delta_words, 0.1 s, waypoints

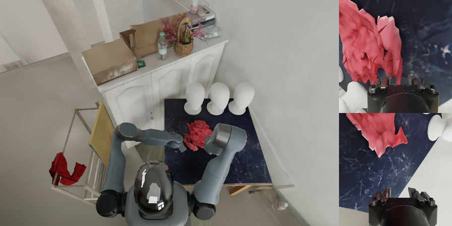R 456 1175 491, 65 72 25, 49 -64 59, 44. L 131 1331 645, 24 83 50, -79 47 -40, 44. Camera 1384, 2 83 55, 100 -2 0

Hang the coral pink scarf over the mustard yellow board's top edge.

R away 1 tipleft 1 open 1 L right 1 down 6 away 2 tipaway 0 open 1
